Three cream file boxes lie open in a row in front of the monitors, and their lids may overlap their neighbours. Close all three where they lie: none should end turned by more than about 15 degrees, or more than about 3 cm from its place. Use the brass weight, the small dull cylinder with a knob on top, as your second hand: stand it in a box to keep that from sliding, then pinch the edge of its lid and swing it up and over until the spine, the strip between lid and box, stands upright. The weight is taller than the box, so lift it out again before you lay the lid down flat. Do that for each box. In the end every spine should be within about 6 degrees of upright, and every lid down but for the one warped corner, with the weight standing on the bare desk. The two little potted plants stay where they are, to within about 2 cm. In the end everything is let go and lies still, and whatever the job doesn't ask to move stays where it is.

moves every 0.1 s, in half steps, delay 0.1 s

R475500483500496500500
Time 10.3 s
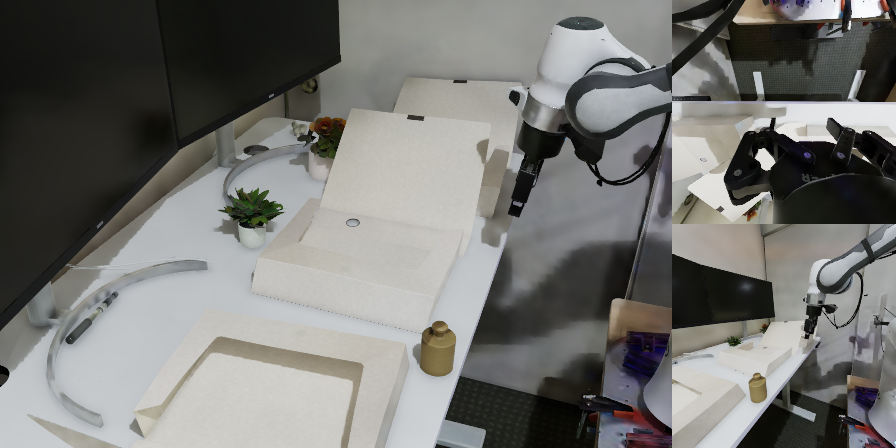C530 R586658541488598512462507408088e688567464

R450500466499490502500
R446500465499490502500
R437498453498488503500
R432494447498484503500
R427492438498482503500
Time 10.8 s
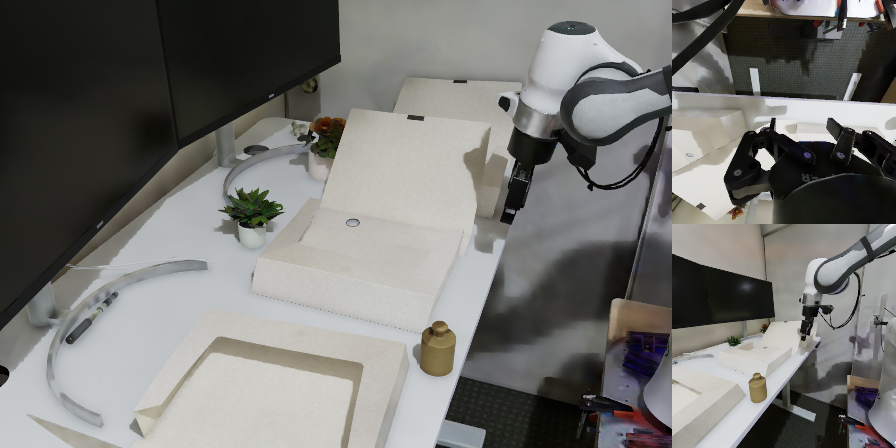C530 R581659536487598511467507406088e688566466

R440492453498486503500
R445492447498484503495
R446492440498480506495
R442490424498476506500
R453490440498480506500
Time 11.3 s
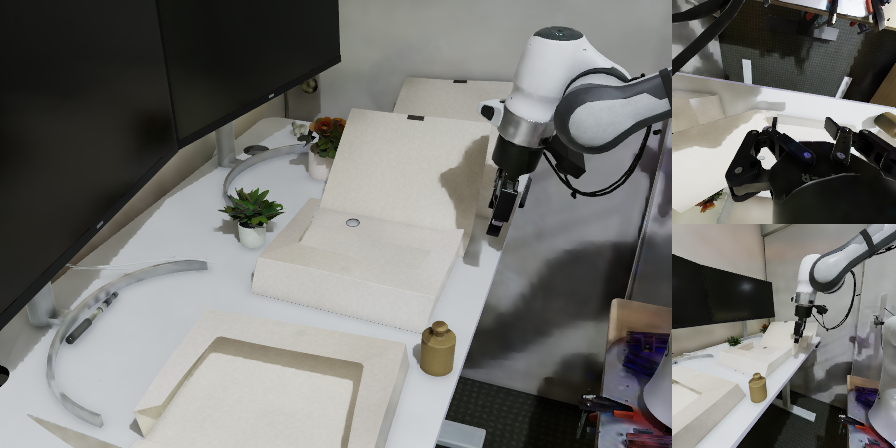C530 R570658524484598509479505402083e687565470

R459490435496478505500
R463490430496474505500
R460488418495470506500
R468488434498476506500
R470488431497474508494
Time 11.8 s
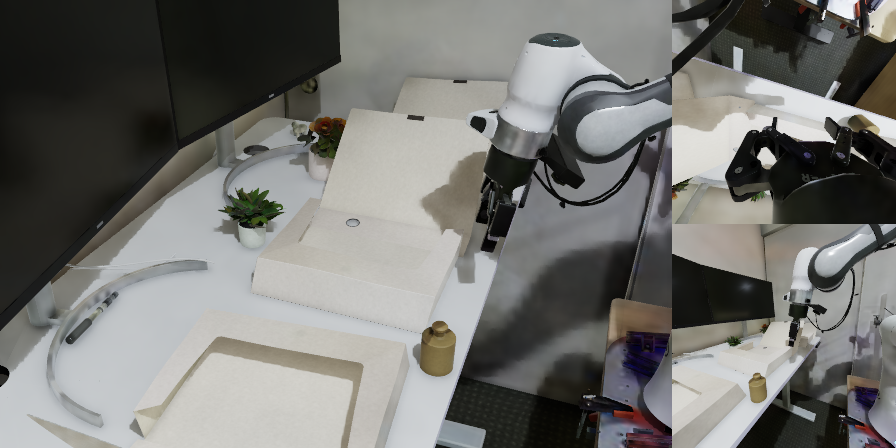C530 R565658512482598505492503400083e687565473

R472486425497472508494
R472486412497468508495
R479488430497474508500
R478488427497476508500
R477488423497474508500
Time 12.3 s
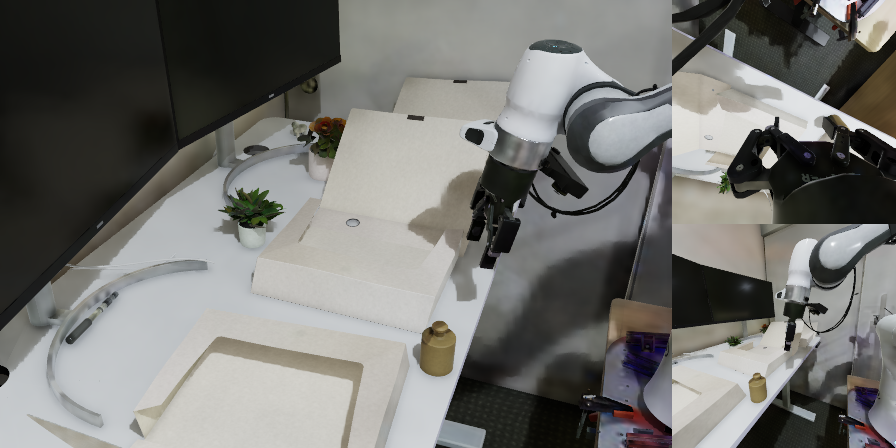C530 R560657496479598500509502400077e688565477

R474488411497472508500
R477490429498478506500
R473490428498478506500
R470490428496480505500
R467492426496480505500
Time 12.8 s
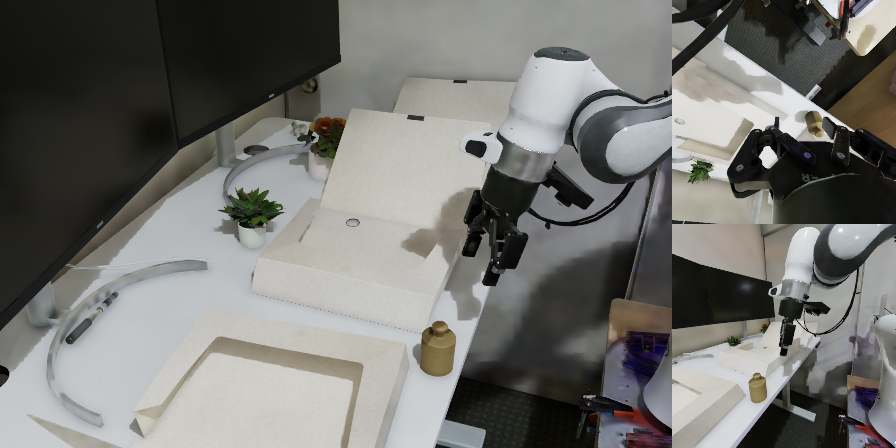C530 R557656484477597496522501402077e688565480

R465492432498482503500
R470494454498486503500
R471494462498490503495
R473494466496492502495
R474494465496492502500
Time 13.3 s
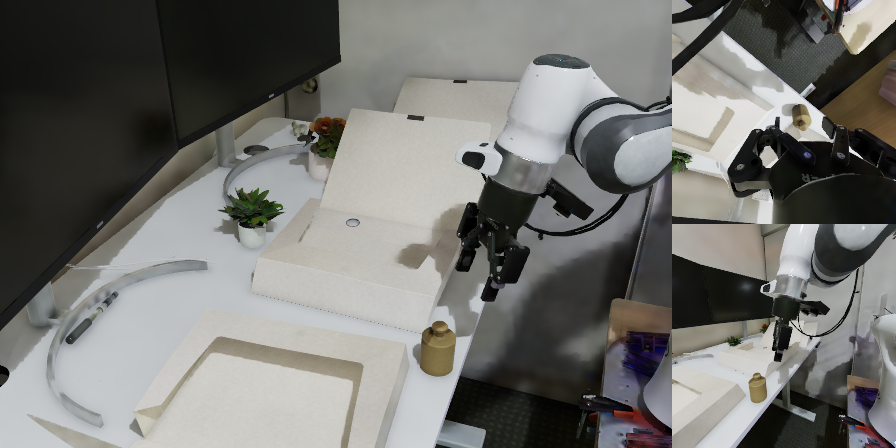C530 R553656473476597493531501405073e685563482

R475494467499492502500
R477494471499492502500
R478494473499494502500
R478494473498494503500
R478494473498494503500
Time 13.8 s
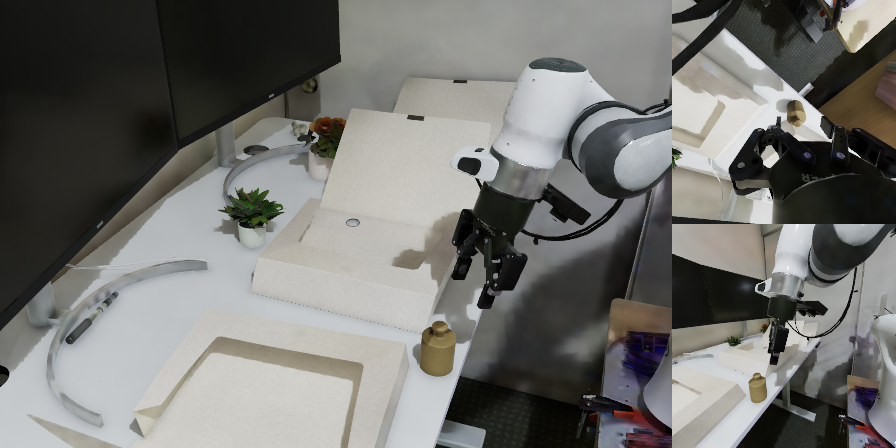C530 R551656468476597492534501406071e682562482

R480494477
R484494482
R484494488
R487492490
R487492490
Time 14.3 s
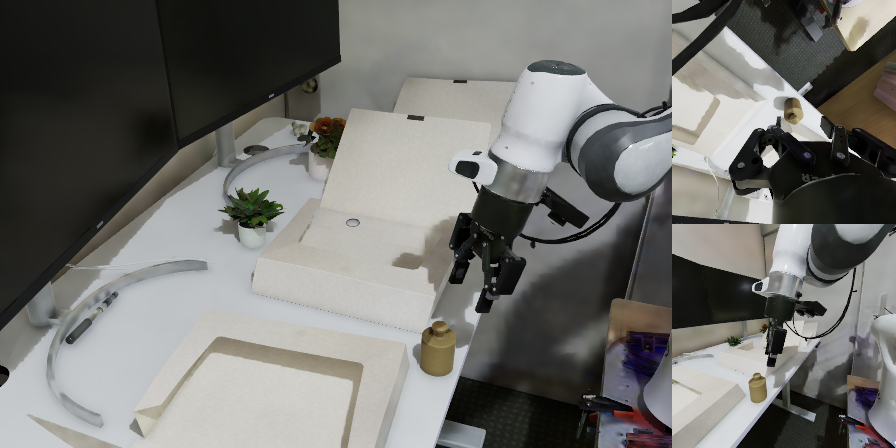C530 R550656466476597492535501406071e681562482

R491494493
R494496495
R497500498
hold
hold
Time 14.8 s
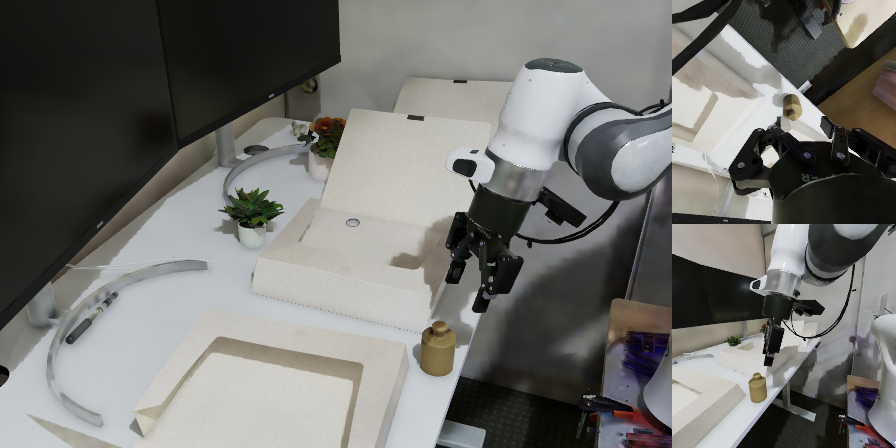C530 R549655465475596491536500407071e679561482

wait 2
R485520496
R469542491
R456566485
R450582483
R453578486
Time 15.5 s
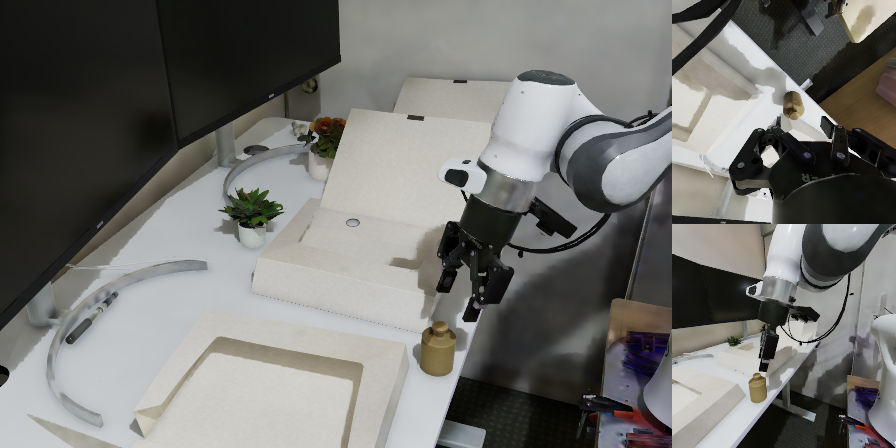C530 R545660463474596490536501407071e674560481

R463572489
R472562493
R481552495
R487538494
R492530497
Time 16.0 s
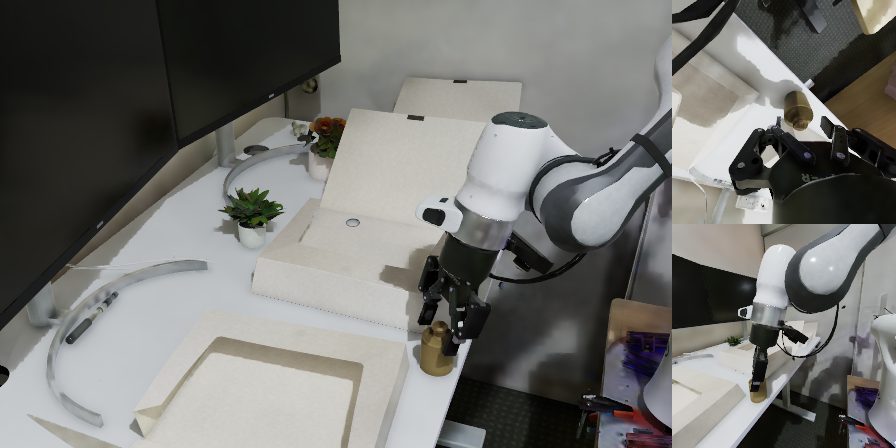C530 R539672462475596491536500407071e660557480

R495524496
R498522499
R500520500
R501522498
R503522500
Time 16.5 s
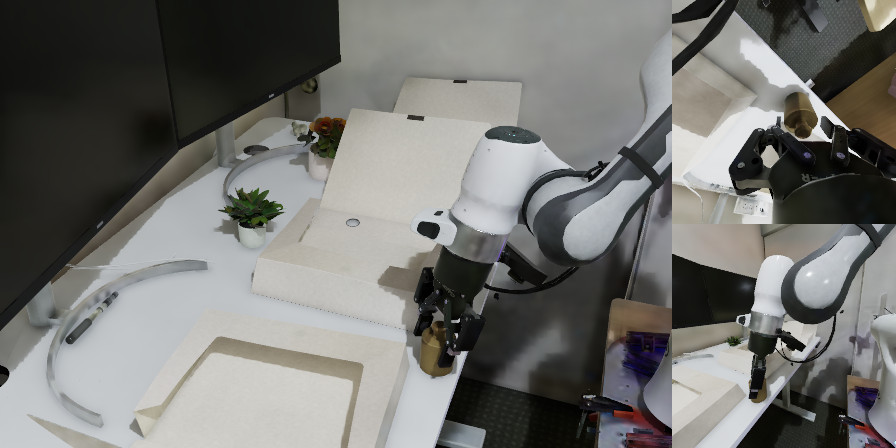C530 R538677461475596491536500407071e654557480

R504520501
R507514501500500500462
R507508501500500500462
R507504501500500500465
R507502501500500500474
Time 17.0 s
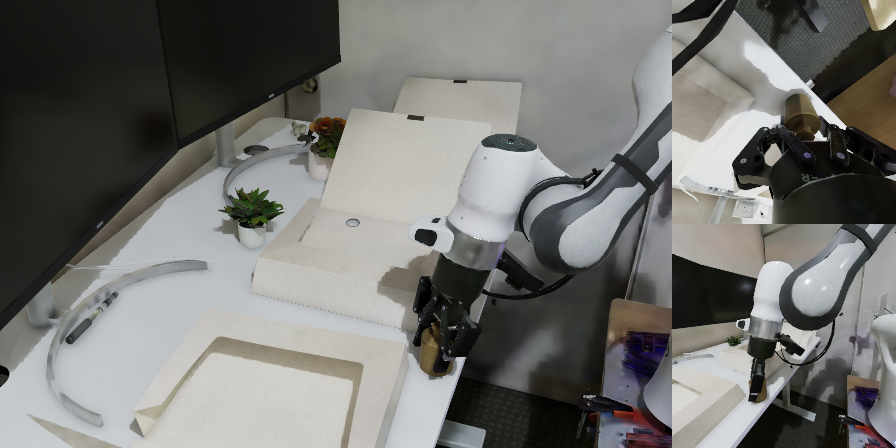C530 R537680461475596491536500407056e652557479

R510504500500500500482
R510504500500500500482
R510504500500500500482
R510504500
R510504500
R510504500
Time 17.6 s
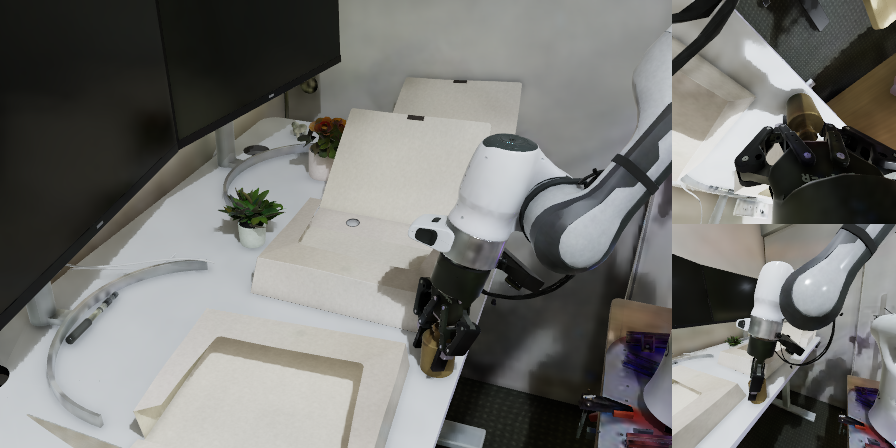C530 R537680461475596491536500407052e652557479

R510504500
R510504500
R510504500
R507504501
R507504501
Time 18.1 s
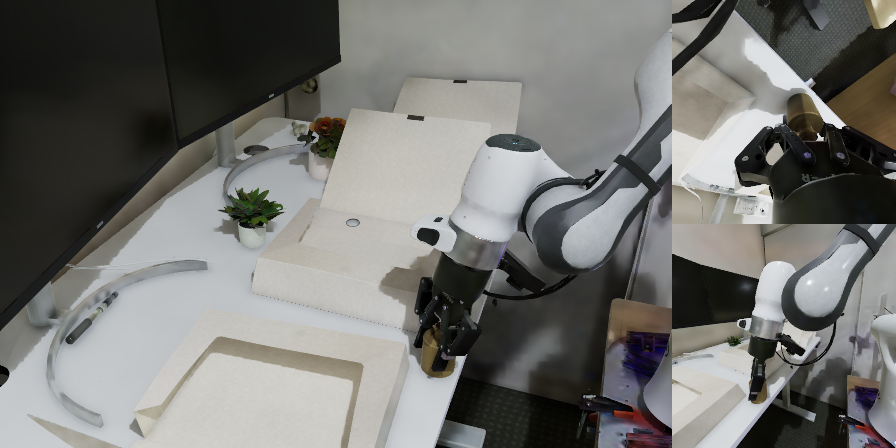C530 R537680461474596491536501407052e652557479

R506504502
R504504501
R504504501
R504504501
R504474501
R504444501
R504404501
R496364502
R459340488499510507490
R447354489500510510490
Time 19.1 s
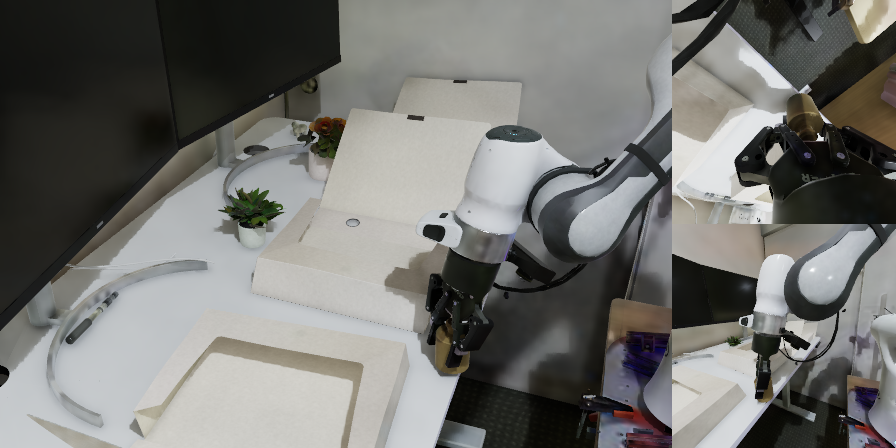C530 R542676461480597490537498407052e657557480

R426358480501518511490
R410390472503524510490
R393412464504530508490
R378428460505532507490
R390442472503528505490
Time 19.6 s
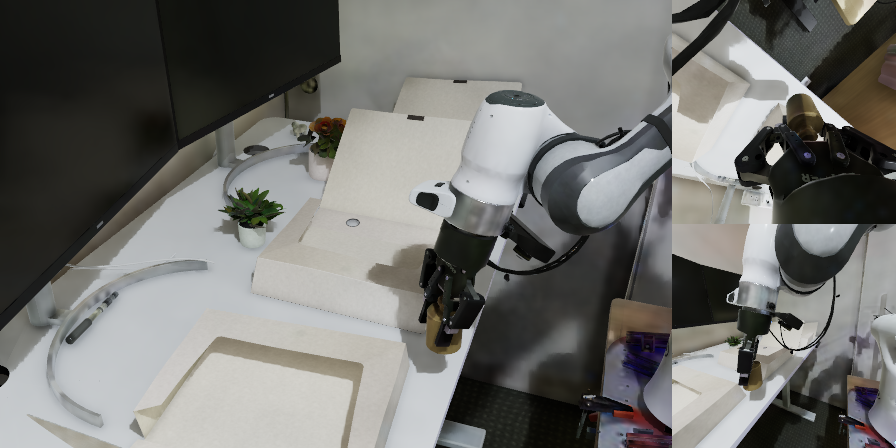C530 R536662454477597491527498404052e660558479

R384446473503528505490
R378446470503530505490
R370442464504532508490
R385440471502526507490
R384442467502528507490
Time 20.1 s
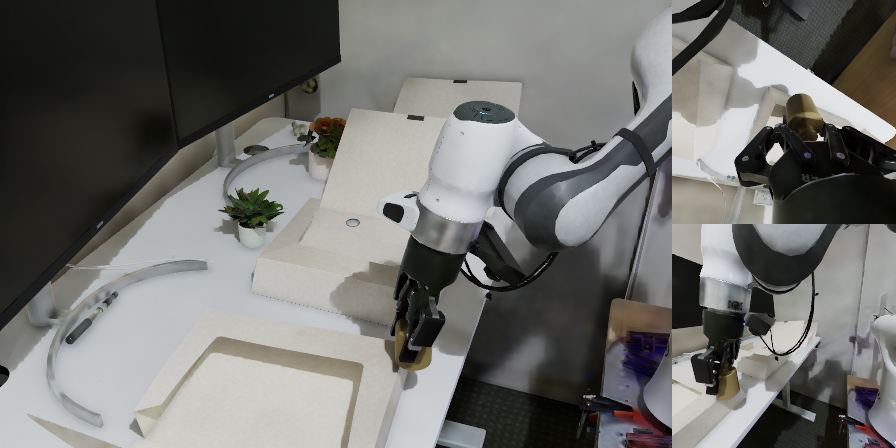C530 R523663446477597496512499401052e646558476

R379444469502530507490
R372444463504534508490
R385444471503528510490
R384456470501528508490
R383466471501530508490
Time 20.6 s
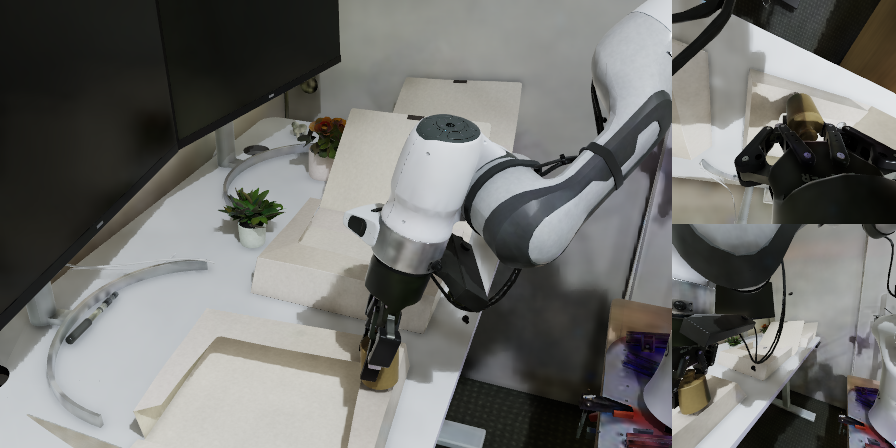C530 R512663438477597500499499400052e633560474

R376474466502532507490
R391470473502526507490
R399486474501522508490
R410508478502520507490
R418526481502520507490
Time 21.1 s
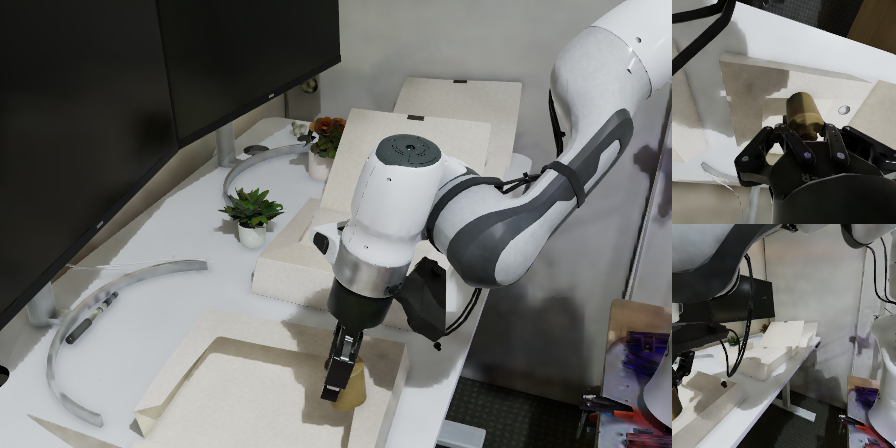C530 R499666431477597503485499401052e619565473

R430532483503518505490
R443542486502514504490
R456546488500512503490
R463542492500510503490
R457520499501508508490
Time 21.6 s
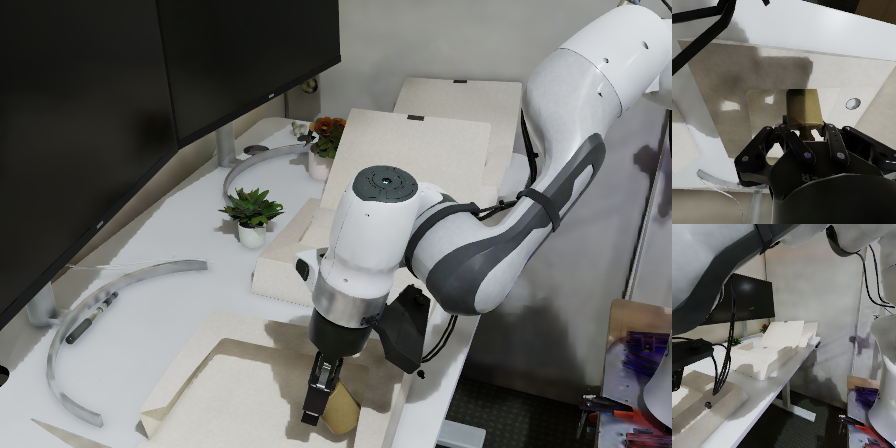C530 R495676428479598505479500402052e611569471

R450486509503506512490
R456488511501506511490
R457494512501506511490
R457500512501506511490
R457506512501506511490
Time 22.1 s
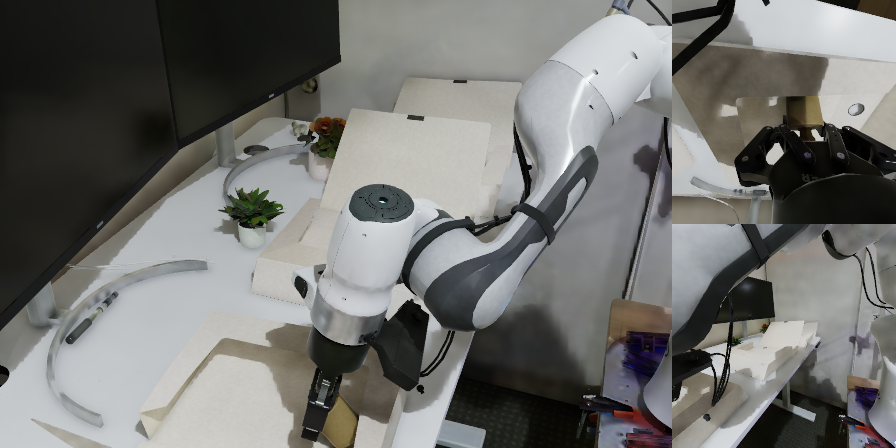C530 R494678427478598505479500402052e609571471

R457510512503506510490
R460510512501506508490
R460510512501506508490
R460510512501506508490
R460510512501506508490
R460510512501506508490
R460510512501506508490
R460510512501506508490
R460510512501506508490
R466500511501506508490
R473490509500504510490
R477480507501502511490
R483468505502502514490
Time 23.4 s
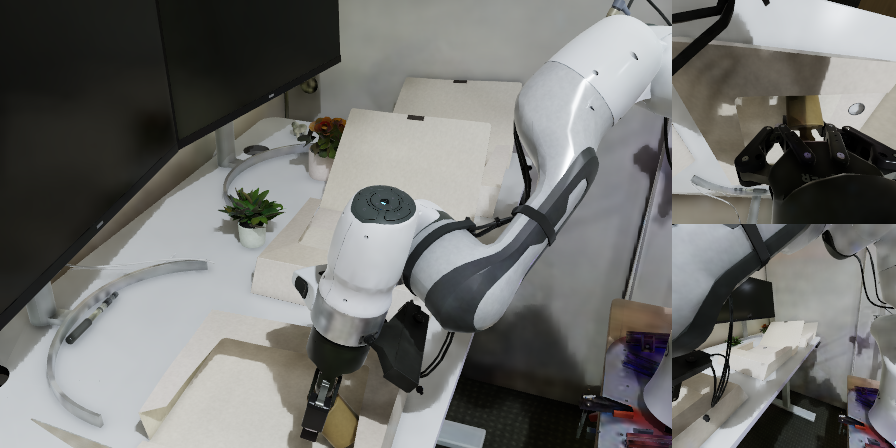C530 R494678427478597505479501402052e609571471

R474466507504502524490
R466464511505504532490
R458464515506504538490
R452464519506504541490
R450462522506506541490
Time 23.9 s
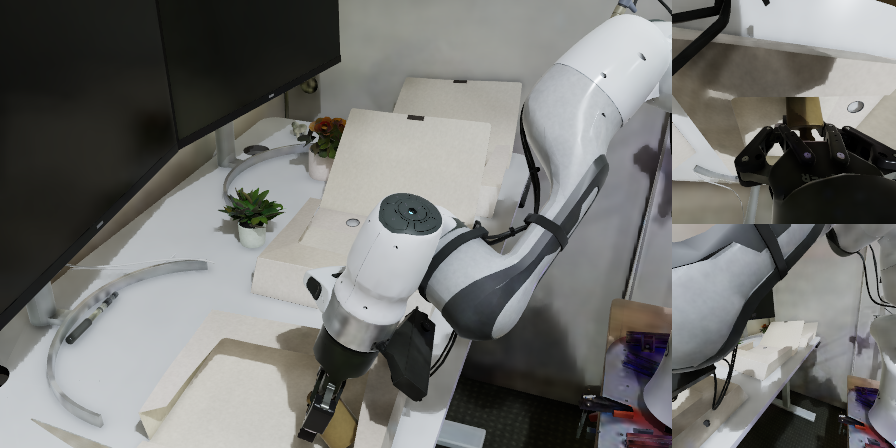C530 R493678427466594507481501402052e611570470

R449462523506506541490
R447462525506506541490
R447462525506504541490
R446462526506504541490
R447462525506504541490
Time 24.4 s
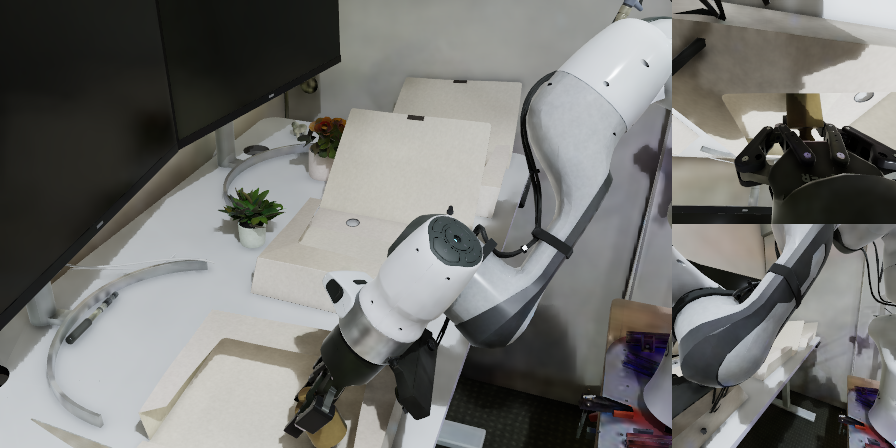C530 R488677428449585511480501402052e612569469

R447468525504504537490
R448474520504504534490
R452482519501504524490
R455490515499504517490
R458496515500504513490
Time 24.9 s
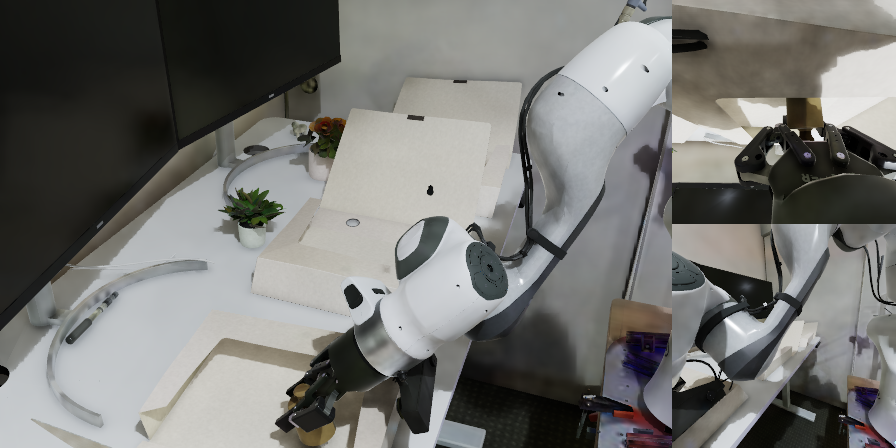C530 R485675429434574515480501402052e613569467

R459502513500504510490
R459508513501502508490
R459512513499502507490
R459512513501502506490
R459512513501502506490
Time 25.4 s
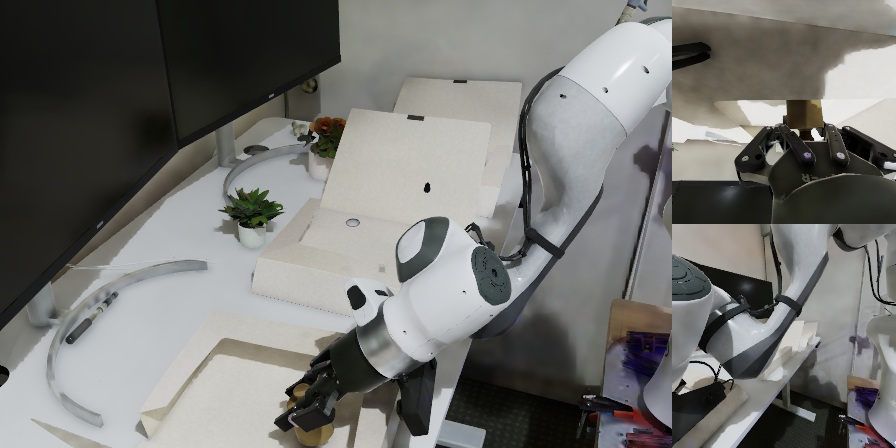C530 R485675430432572515480501402052e613569467

R459512513501504506490
R459512513501504506490
R459512513
R459512513
R459512513
R459512513
R459512513
R459512513
R459512513
R459512513
R459512513
R475510509
R492508504
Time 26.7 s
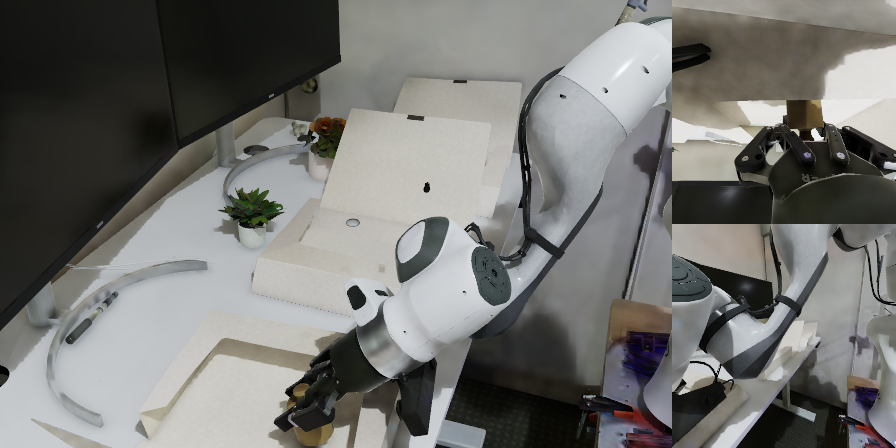C530 R485675430432572514479500402052e613569467

R510504500
R527502495
R525502497500502503517
R516500500500502503517
R502496504500504503517
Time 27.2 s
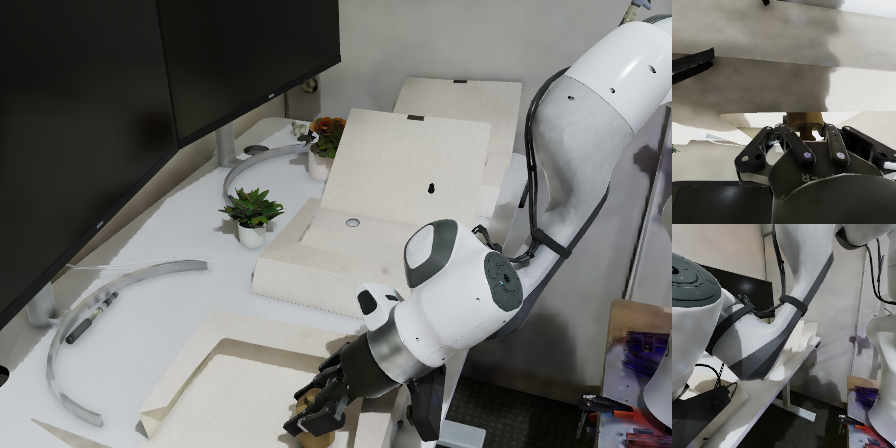C530 R488677428432572514480500402055e614569467

R491490508501504506510
R483482512499504507500
R480480512499504507500
R480480512502504507500
R481484511501502506500
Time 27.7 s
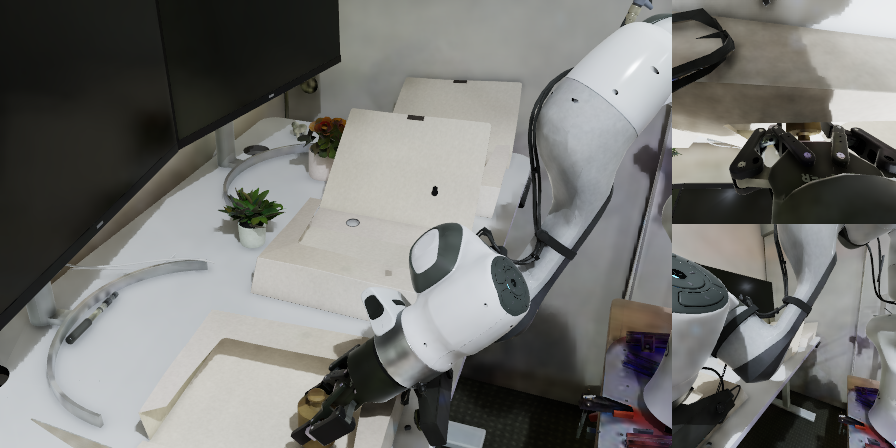C530 R490677428432572514479500402069e615568467

R486488504
R490496503
R494500501
hold
R508472503
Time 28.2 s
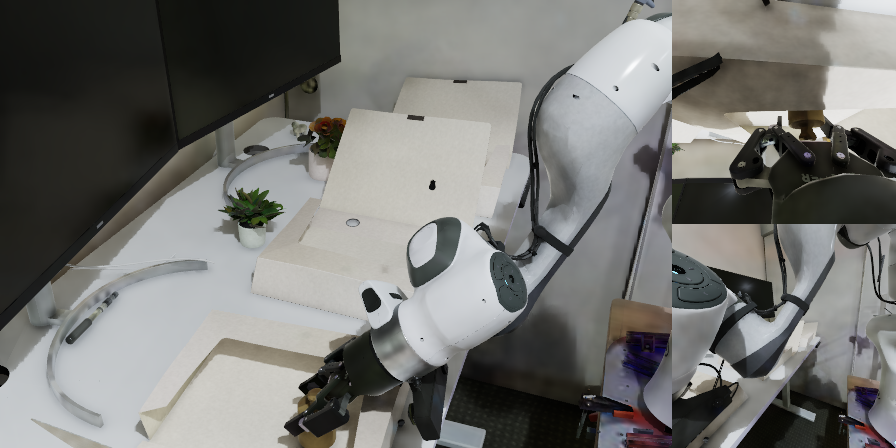C530 R488675429431571515478500402069e615568467

R516440505
R528396509
R543364513
R563350517506498499500
R579350519509496502500
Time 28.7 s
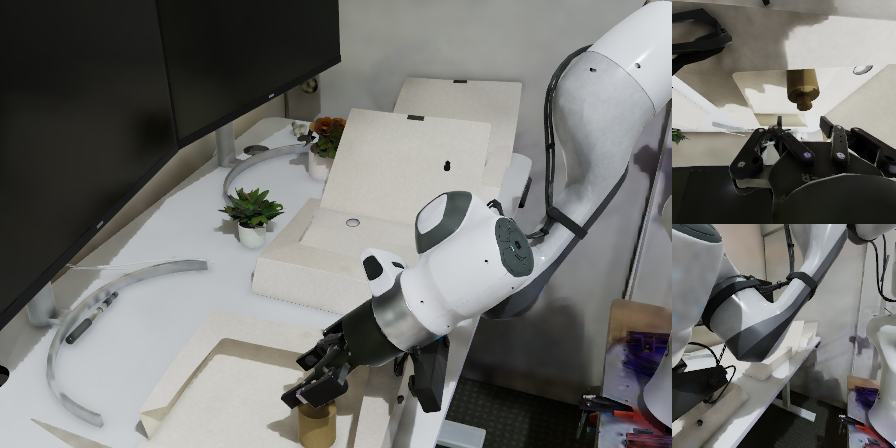C530 R488660429429569515478498403069e622564470

R596386517519494512500
R606422517526492523500
R607474513531488529492
R601508511532488533492
R593528507533490536491
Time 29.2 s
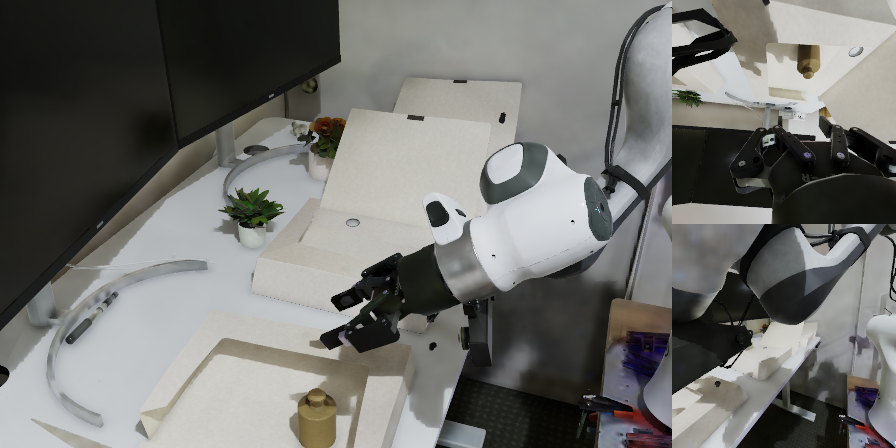C530 R500640431419555520482509402064e641558475

R588532505533490536500
R584528503532490538494
R584526500532488538500
R584524500533488539493
R584524503533488539500
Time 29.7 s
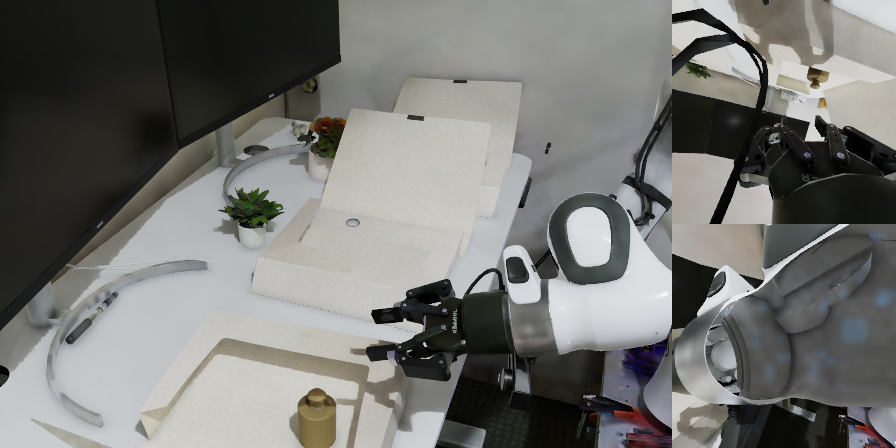C530 R512645431408531523484524404054e648558475

R584524503533488539494
R583526501535488540500
R571534487534488537494
R558542472534488537500
R528550445529490528495
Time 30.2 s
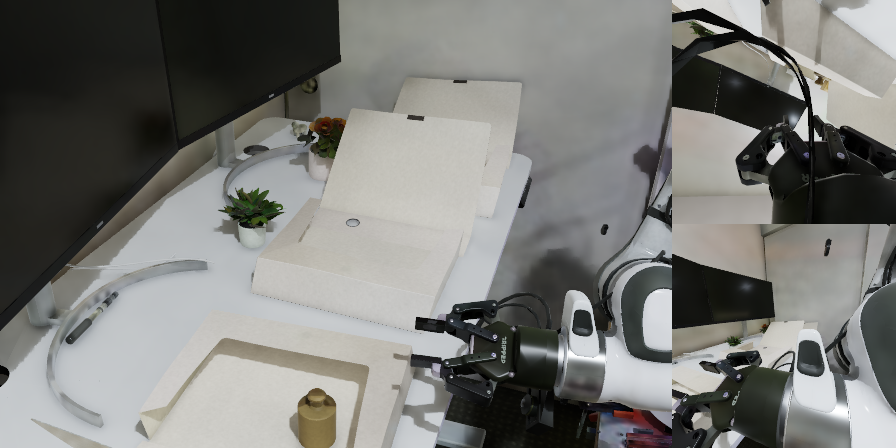C530 R527647430402495519481541411046e647558471

R501556427522492520500
R484554424516496512500
R467552418512498507500
R460552415511500506500
R461548424512502504500
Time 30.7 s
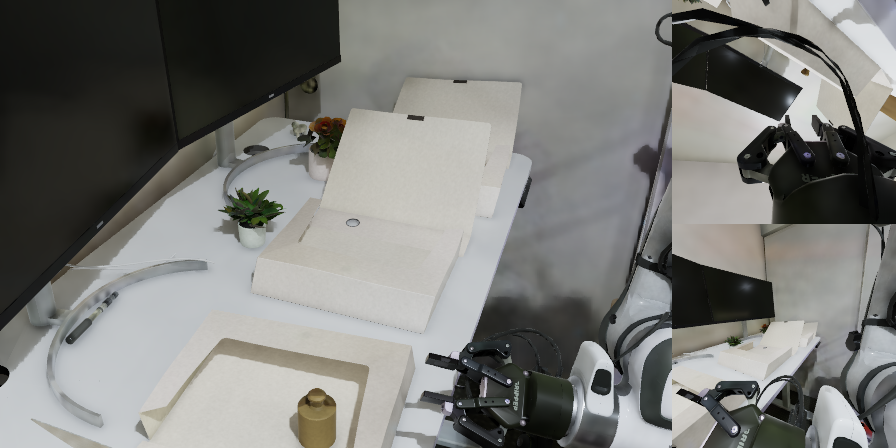C530 R528651418403479511480547414043e631563460

R461548421515504504500
R460548418515504504500
R461546424515504504500
R459546422515504504500
R458548421516504505500
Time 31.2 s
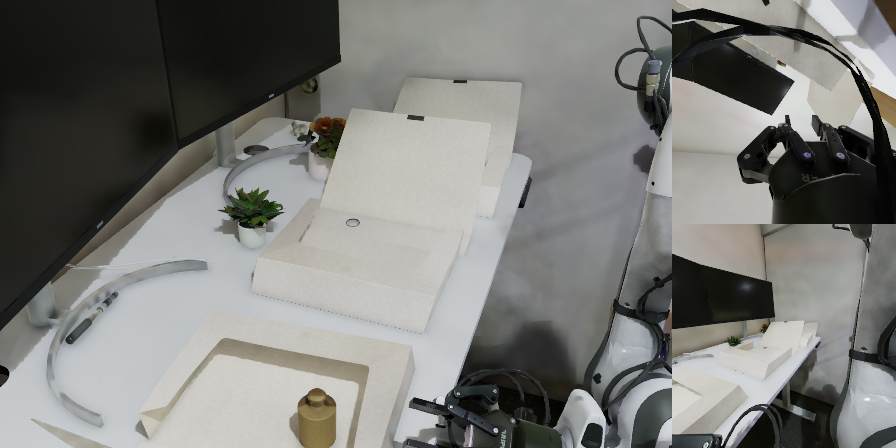C530 R522655403404473508479549415043e618572452

R460546428516504505500
R460546425516504505500
R458548421516504505500
R461544426516506505500
R458544424515506507495
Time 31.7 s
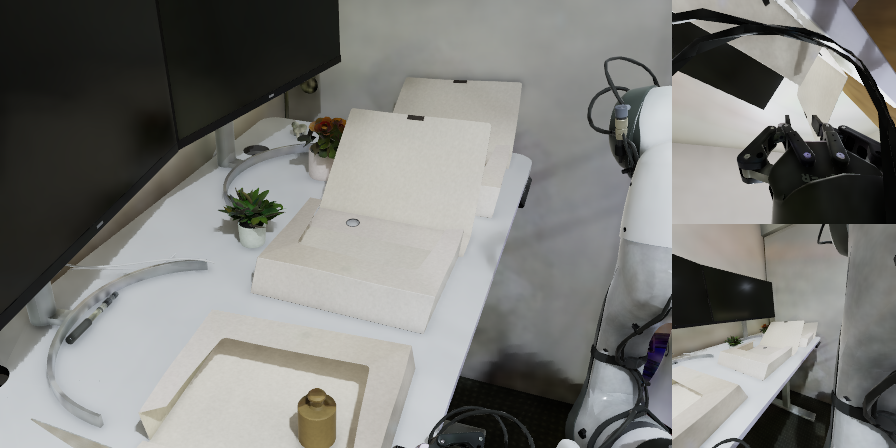C530 R515660388405468505478552417043e609581444

R457544423515504507495
R459542429515504507500
R452530447513506506500
R449520465513506503500
R449512478512506501500
